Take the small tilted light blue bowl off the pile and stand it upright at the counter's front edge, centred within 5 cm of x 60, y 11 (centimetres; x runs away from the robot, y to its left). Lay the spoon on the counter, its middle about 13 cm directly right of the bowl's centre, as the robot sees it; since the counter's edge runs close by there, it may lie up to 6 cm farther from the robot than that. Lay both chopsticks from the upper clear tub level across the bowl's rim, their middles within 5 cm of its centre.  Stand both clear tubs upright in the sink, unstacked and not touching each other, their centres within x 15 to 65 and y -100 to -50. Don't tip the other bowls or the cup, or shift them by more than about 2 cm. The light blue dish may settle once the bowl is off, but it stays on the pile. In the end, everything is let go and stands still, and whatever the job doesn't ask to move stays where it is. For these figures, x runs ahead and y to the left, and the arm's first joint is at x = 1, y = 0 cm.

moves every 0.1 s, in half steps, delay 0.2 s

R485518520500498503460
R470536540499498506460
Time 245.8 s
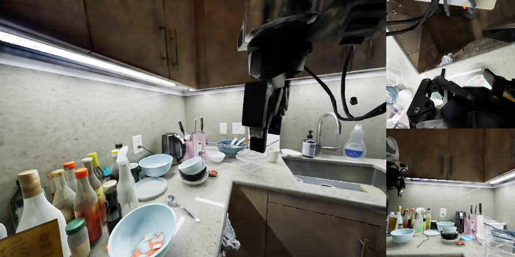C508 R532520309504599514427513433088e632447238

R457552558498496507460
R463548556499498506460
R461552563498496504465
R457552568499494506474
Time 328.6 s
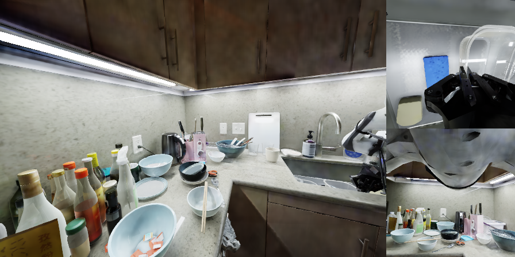C508 R719626404480598506410480538008e661498328

R521518516
R521516516
R521512516
R518510516
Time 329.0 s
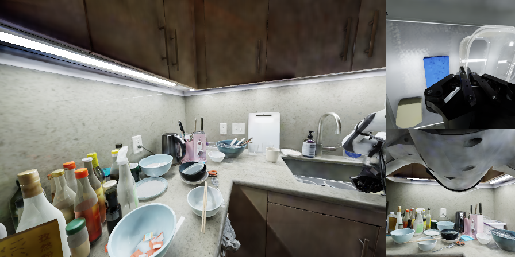C508 R719628404480598506410480538008e661500328

R518508516
R518508516
R516508513
R512508508
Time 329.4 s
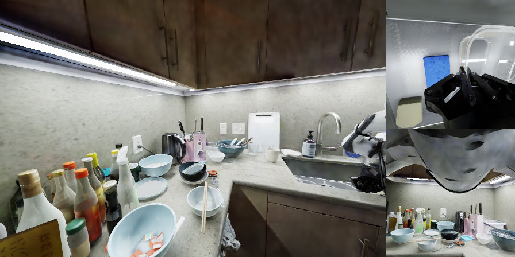C508 R720629404481598506410480538008e662500328

R507506505
R503502503
hold
hold
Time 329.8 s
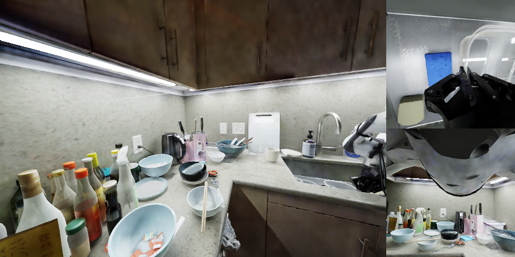C508 R722629406481598508410480539008e663502328

hold
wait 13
R497500497498500501540
R497500497498500501540
R497500497498500501540
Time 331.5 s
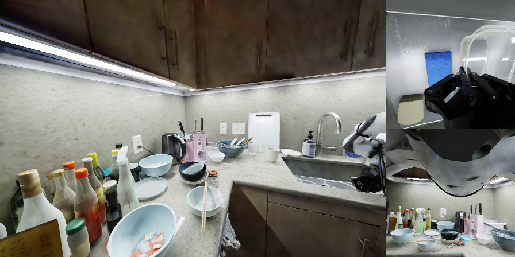C508 R722629406481598508410480538008e663502328

R500498497500500500540
R506468498500500500540
R512442496500500500540
R515400493500500500540
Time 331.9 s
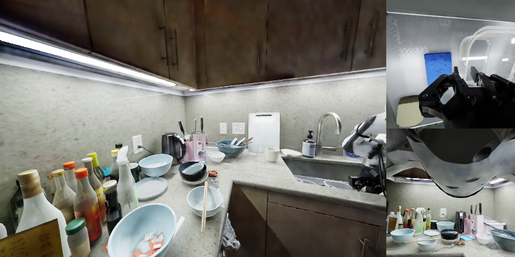C508 R721630406481598508410480538039e663502328

R516364487498500501535
R507340484497500503526
R500330477496500501517
R493330475494500502508
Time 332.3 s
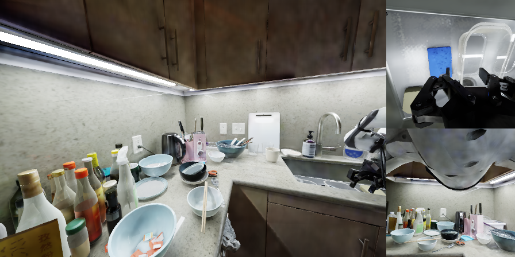C508 R724620408482598510410480538075e662498326

R489336470493502501500
R489384470490502500500
R489432470490504500500
R490474472490504500500
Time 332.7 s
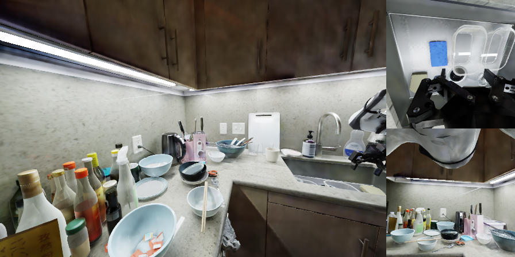C508 R725596408481597512410478536088e659486322

R493496472490504500500
R495502475490504500500
R498496478490504498500
R500492484493502498500
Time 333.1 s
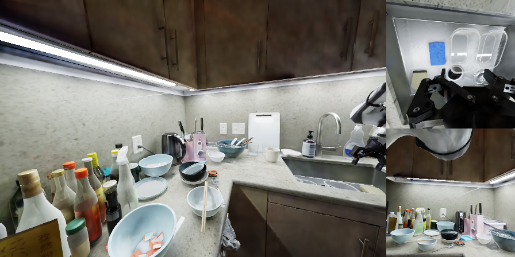C508 R724591407480597511410477537088e658482321

R500490490
R498490494
R499492496
R499496498
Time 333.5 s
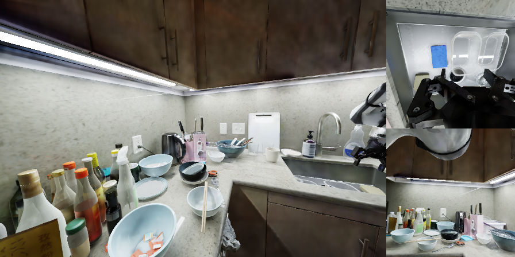C508 R724591405481598508410480539088e658481321

hold
hold
hold
hold
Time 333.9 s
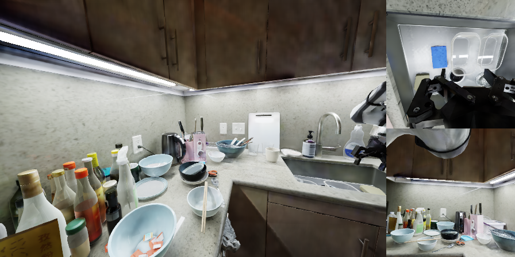C508 R724590405481598508410480539088e657480320

hold
hold
hold
hold
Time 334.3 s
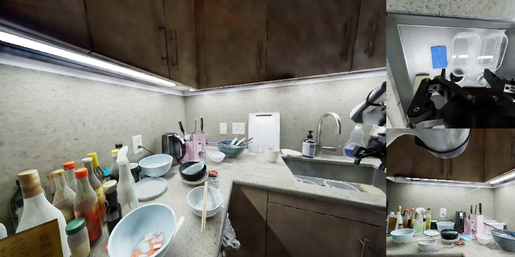C508 R723590405481598507410480539088e657480320

hold
hold
hold
hold
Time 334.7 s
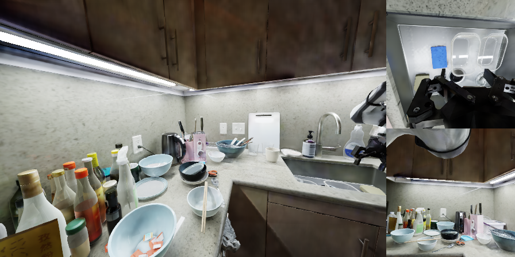C508 R723590405481598507410480539088e657480320

hold
hold
hold
hold
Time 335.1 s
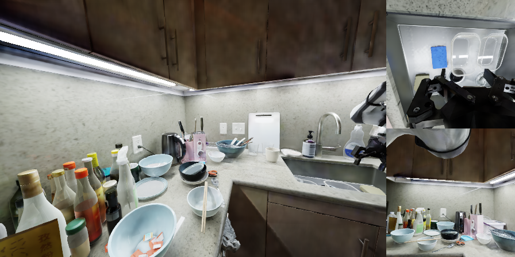C508 R723590405481598507410480539088e657480320

done
